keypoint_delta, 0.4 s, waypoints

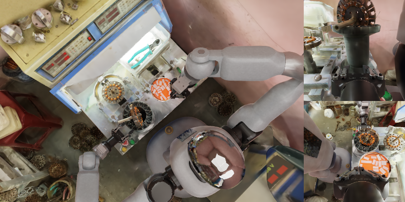R 80 1043 154, -26 94 -23, -68 -1 73, 4. L -113 1299 49, 69 35 64, 68 0 -73, 45. Camera 1344, -1 99 13, 100 1 0

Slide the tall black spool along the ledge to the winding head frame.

R499500501498500502504500496 L524499519498500501506500495
